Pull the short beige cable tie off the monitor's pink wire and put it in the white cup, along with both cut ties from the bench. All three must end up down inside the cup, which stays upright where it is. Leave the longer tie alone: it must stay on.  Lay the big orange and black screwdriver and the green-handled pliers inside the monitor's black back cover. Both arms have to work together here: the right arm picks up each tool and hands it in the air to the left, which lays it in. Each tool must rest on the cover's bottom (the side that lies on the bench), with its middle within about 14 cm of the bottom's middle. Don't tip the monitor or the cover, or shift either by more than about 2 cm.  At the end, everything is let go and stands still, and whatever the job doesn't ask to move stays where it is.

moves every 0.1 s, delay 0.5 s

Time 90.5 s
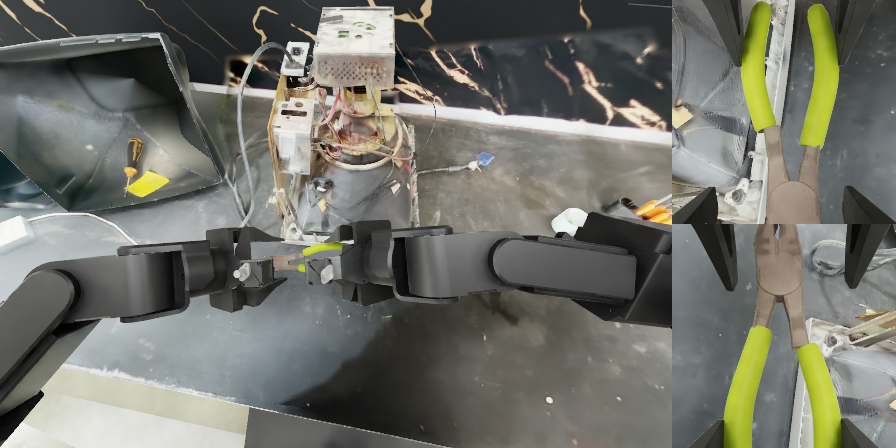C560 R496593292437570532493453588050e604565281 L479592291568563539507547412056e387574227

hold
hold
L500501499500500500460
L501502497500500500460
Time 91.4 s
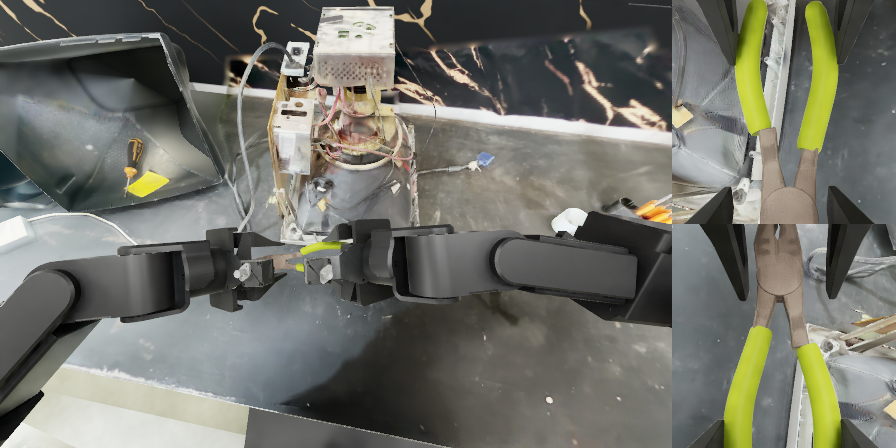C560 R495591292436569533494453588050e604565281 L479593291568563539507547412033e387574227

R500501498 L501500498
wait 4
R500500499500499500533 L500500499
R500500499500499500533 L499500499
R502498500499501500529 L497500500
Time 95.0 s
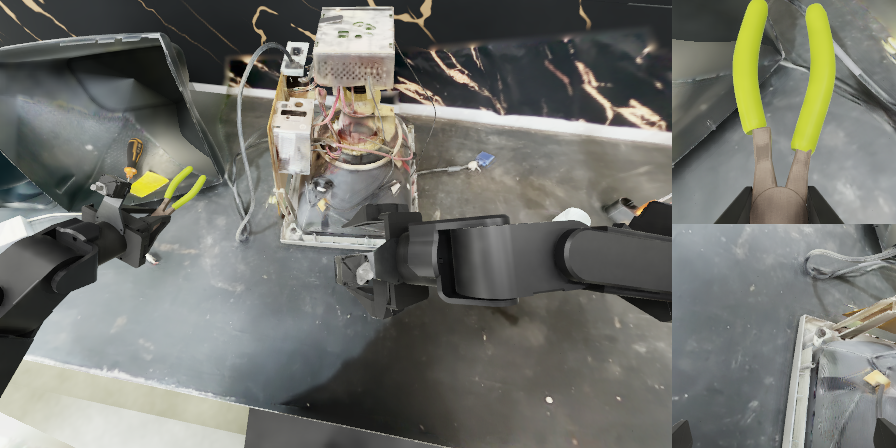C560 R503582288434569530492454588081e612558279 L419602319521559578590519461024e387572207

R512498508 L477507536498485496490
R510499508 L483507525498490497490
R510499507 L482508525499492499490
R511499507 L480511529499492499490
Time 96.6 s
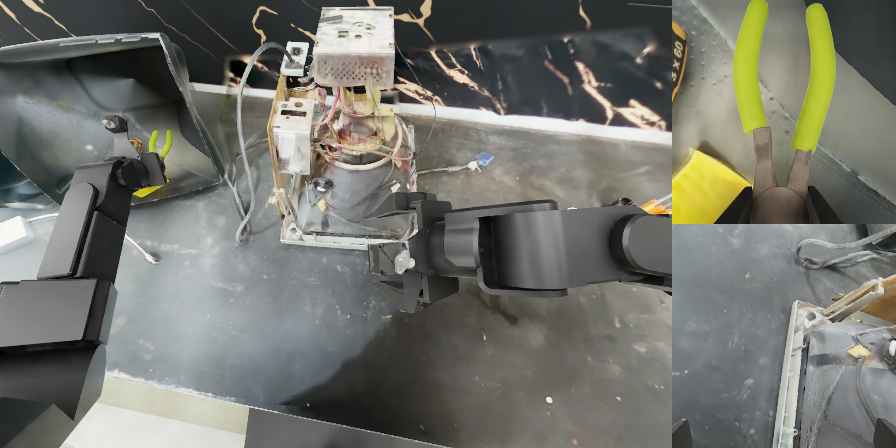C560 R510578289434569530493454589081e620552275 L395618362488565575599499517024e404586247

R509499507 L494504508
R510499508 L494504506
R511499508e508496492 L495504505
R511499508e508497492 L496505504
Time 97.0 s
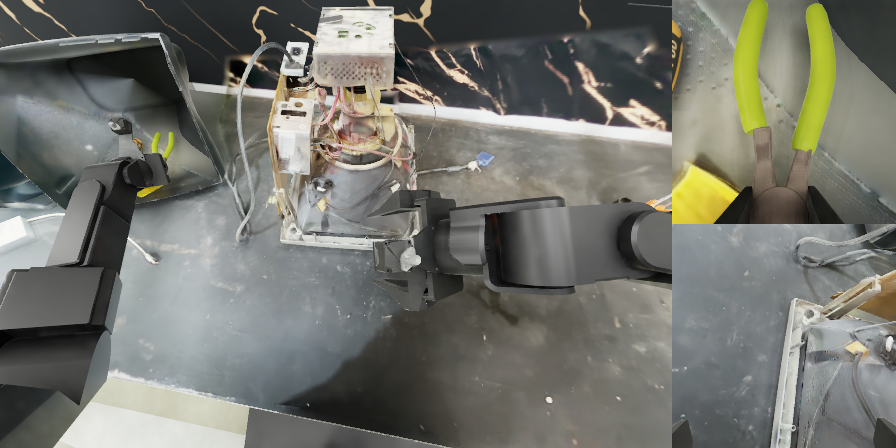C560 R511577289434569531493454588081e621551274 L394622365488566574599499517024e404585251

R509500507 L497502505
R508504504 L496499504
R507504504 L496499503
R507504504 L496498503
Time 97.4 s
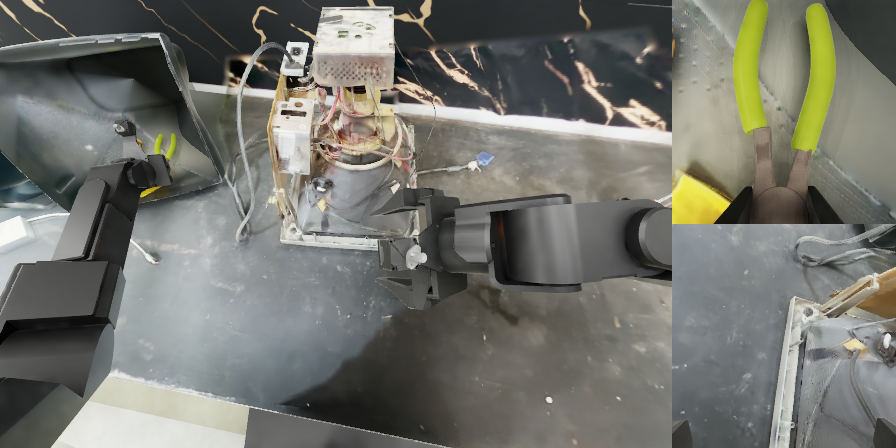C560 R512576290434568531492453588081e622550274 L393624366488566574598499517024e405585252

R507504504 L496498503
R507504504 L496498503
R505504503 L496498502
R503503502 L497498501
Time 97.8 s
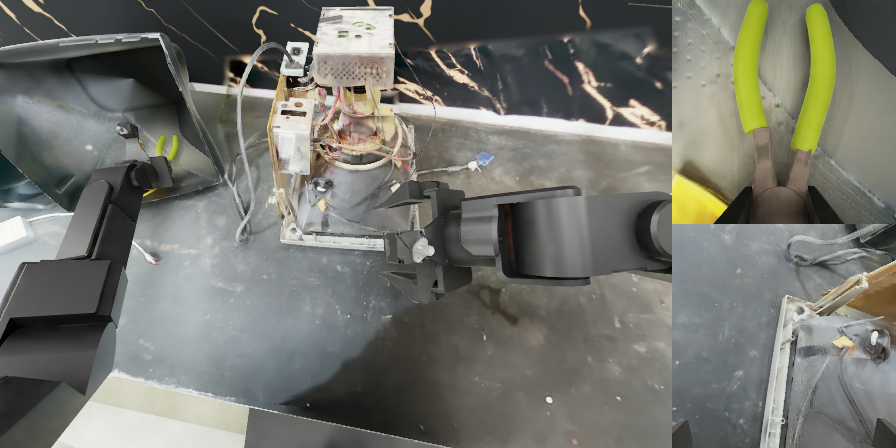C560 R513575291434568532493452588081e623549273 L393625366488566575598499517024e405585253

R502502501 L498498501
R501502501 L498498501
L498499501
hold
hold
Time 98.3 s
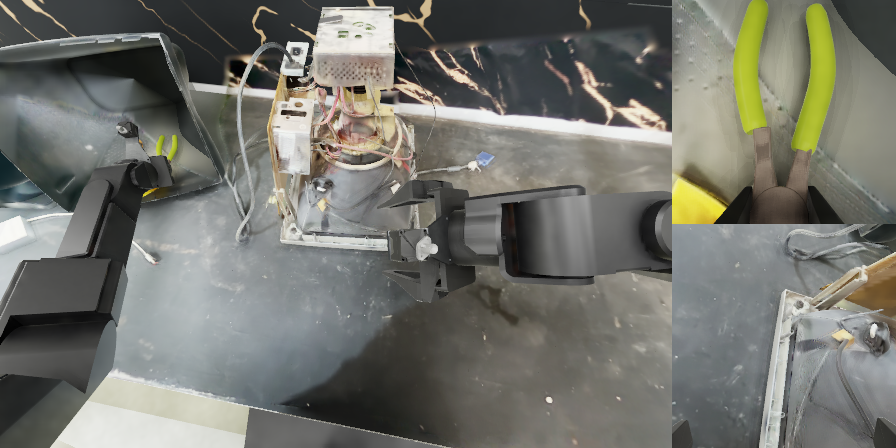C560 R514575291434568532494453588081e623549272 L393625367487566574598499517024e405584253

hold
hold
L500500500500500500520
L500500500500500500520
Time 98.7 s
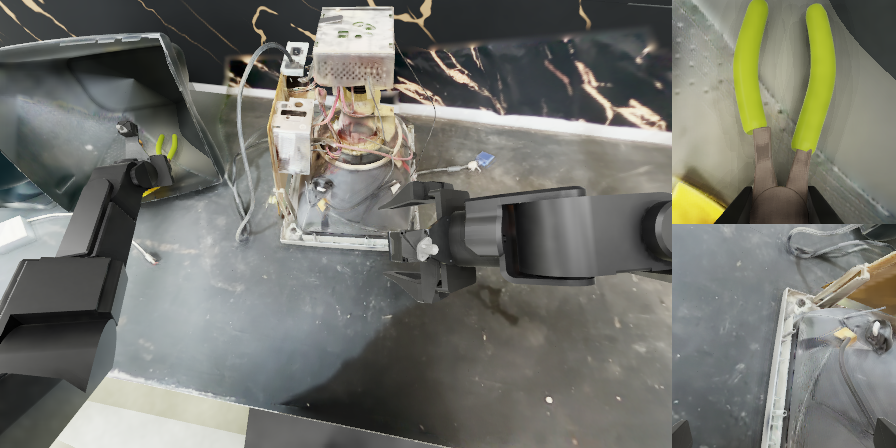C560 R514576291435569532494453588081e624549272 L393625367487566574598499518024e405584254

L500500500500500500518
L500502499
L500502498
L500502498
L500502498
L501492494
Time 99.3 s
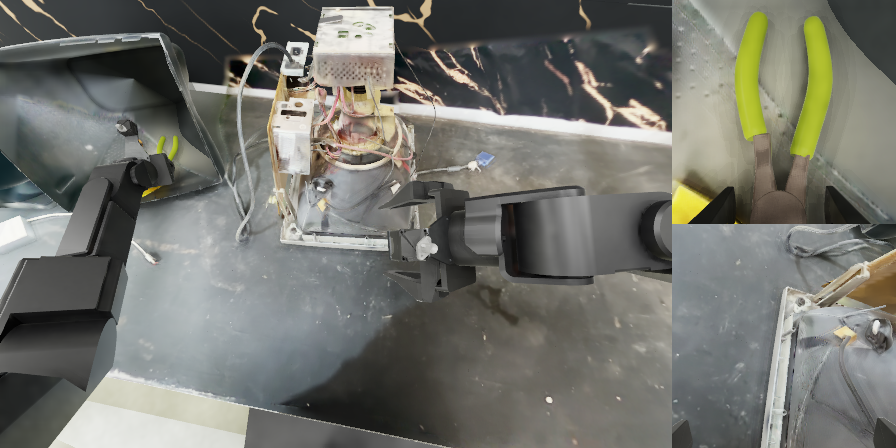C560 R515576291435569532494453588081e624549272 L393624367487565575598499518041e405584254

L502480491
L502468486
L498463480
L498460475503499500500
L501458474503499500500
L500471484503500500500
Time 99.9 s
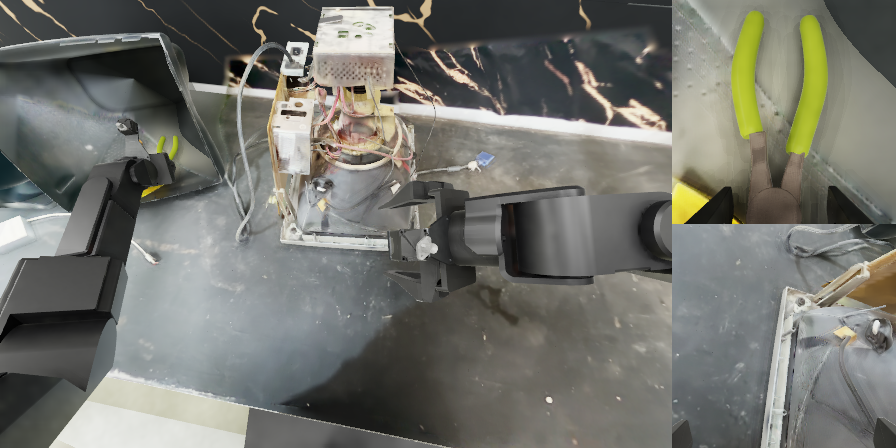C560 R515576291435569532494453588081e624549272 L394623367488566574599500517042e405584253

L499483495503500500500
L496494499
L496496499
L496496499
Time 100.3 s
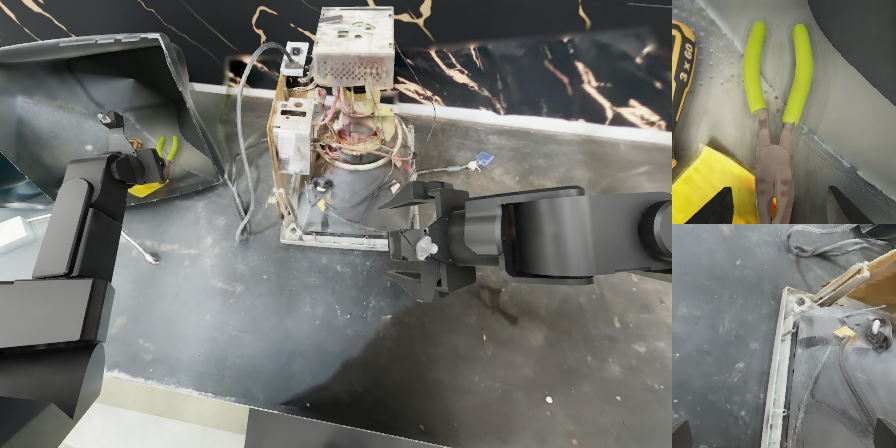C560 R515576291435569532494453588081e624549272 L395611357487567573598500518042e403586245

L496496499
L497497499
L497498499
L498500499
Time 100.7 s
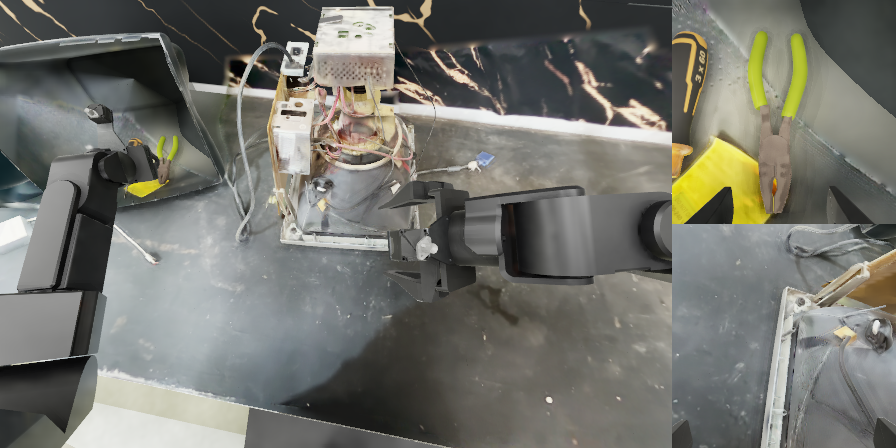C560 R515576291435569532494453588081e624549272 L396607356487566574599500517042e402586242

hold
hold
hold
hold
hold
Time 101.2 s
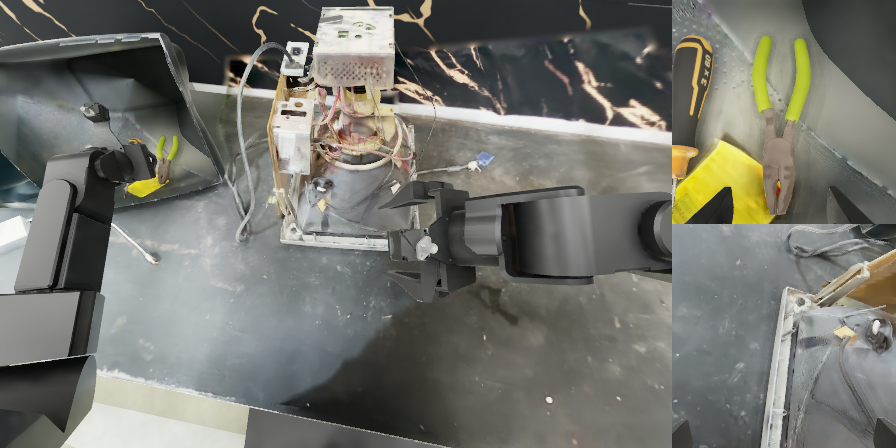C560 R515576291435569532494453588081e624549272 L395606356487565575598500518042e402586242

hold
hold
hold
hold
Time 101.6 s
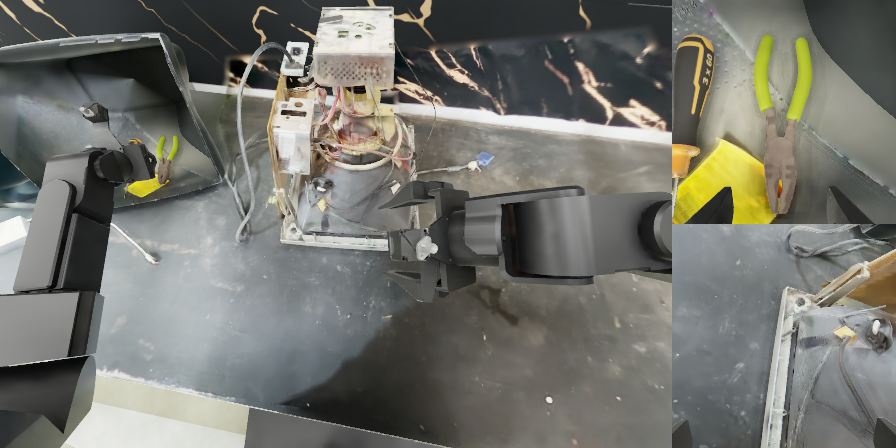C560 R515576291435569532494453588081e624549272 L395606356487565574598500518042e402586242

hold
hold
hold
hold
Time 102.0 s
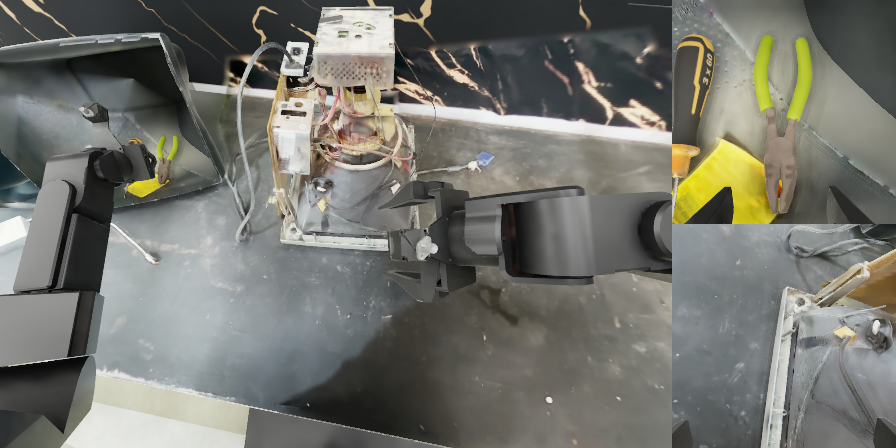C560 R515576291435569532494453588081e624549272 L395606356487565574598500518042e402586242

hold
hold
hold
hold
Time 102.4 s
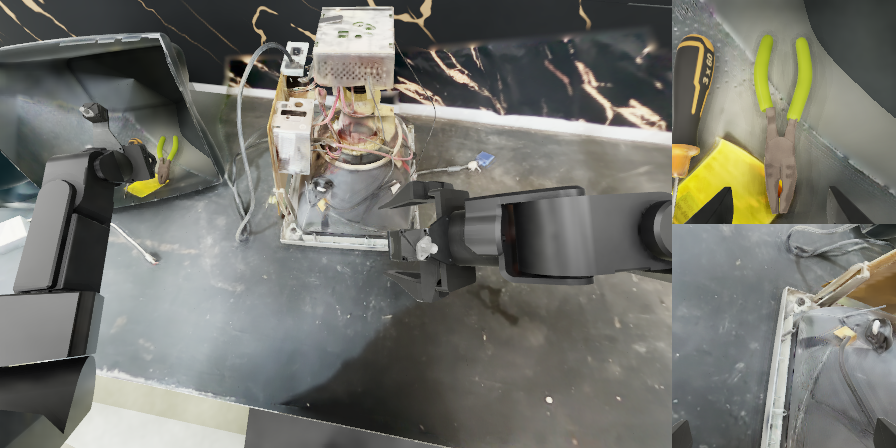C560 R515576291435569532494453588081e624549272 L395606356487565574598500518042e402586242

done
